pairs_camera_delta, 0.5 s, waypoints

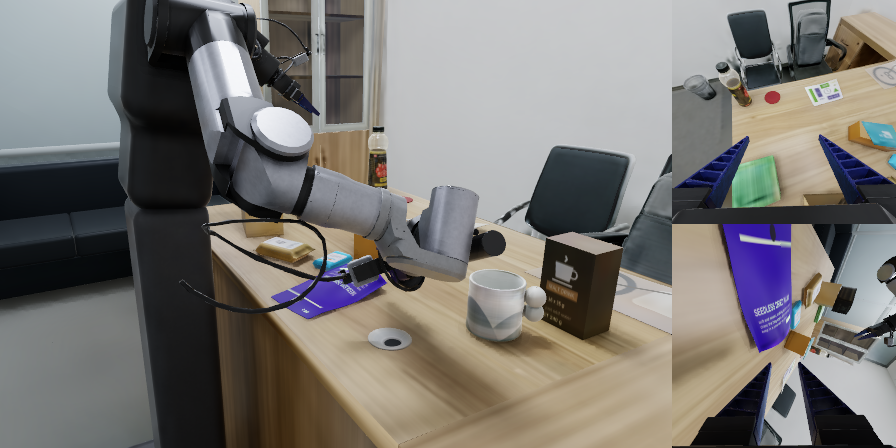R 90 65 963, -27 21 94, -38 -92 9, 40. L -66 -331 1491, 77 52 36, 24 28 -93, 103. Camera 427, 0 -96 -29

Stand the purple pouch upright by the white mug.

R: position x=-11 y=+47 z=+24 rotation rx=-0.3 ry=+0.4 rz=+3.8 grip=-1
